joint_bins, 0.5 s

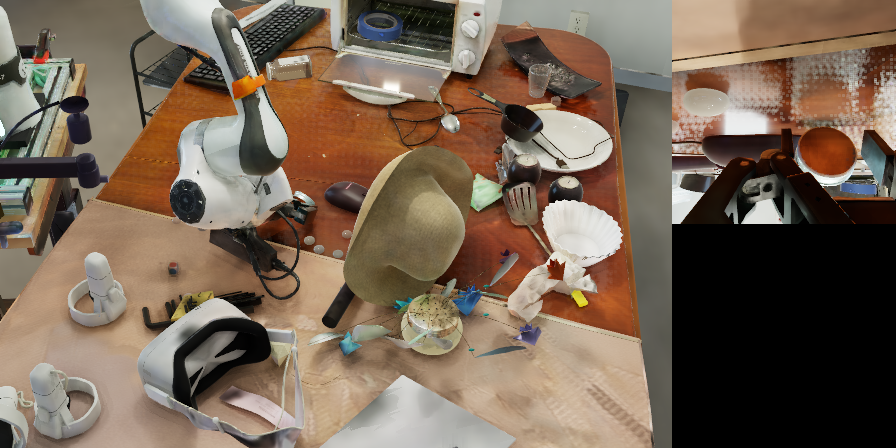R joints -15 57 -21 -104 94 109 -155, 568 -174 19, 51 64 -57, -77 63 1, 55. Camera 560 -1400 1009, 5 76 -65, 100 -6 0

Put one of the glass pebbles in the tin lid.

127 128 128 127 129 128 126 185
